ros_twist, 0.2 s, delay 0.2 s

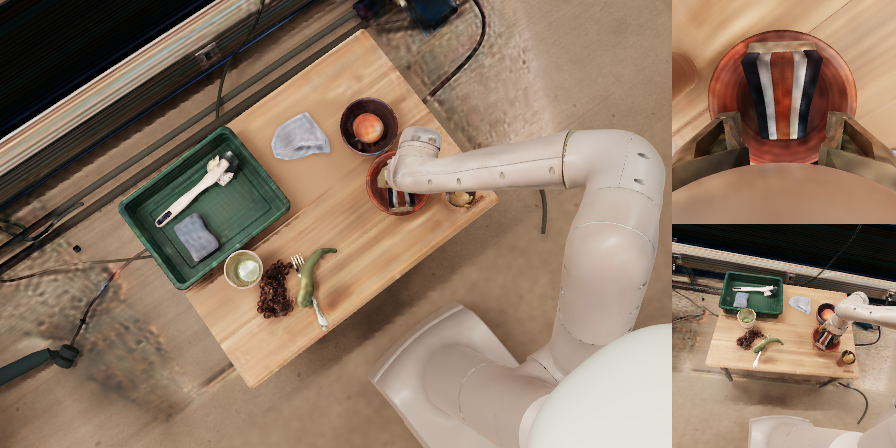R 493 -171 94, 1 1 -100, 60 80 1, 99. Camera 398 120 1348, 9 -8 -99, -63 -78 1

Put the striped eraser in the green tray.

twist: {linear: {x: 0.002, y: 0.000, z: -0.062}, angular: {x: 0.00, y: 0.01, z: 0.00}}
gripper: {position: 0.096}
